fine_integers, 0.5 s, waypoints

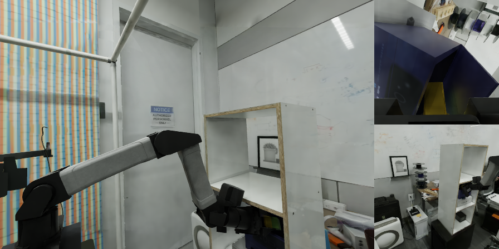R 603 -178 -96, 91 -10 -41, 42 34 84, 29. Camera 67 -453 236, 58 81 4, 81 -58 -4
60318,-17845,-9644,12373,16480,6800,2894

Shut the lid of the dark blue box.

60178,-17813,-10078,12515,16593,6783,4394
